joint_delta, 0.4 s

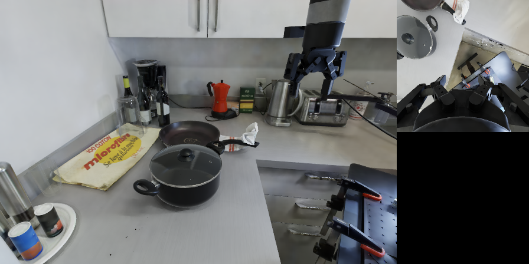R joints -205 -111 116 -92 -91 14, 349 -23 793, -5 0 -100, -64 -77 3, 85. Camera 276 529 921, 55 -70 -45, -79 -62 0

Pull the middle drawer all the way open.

R445717538366439388500
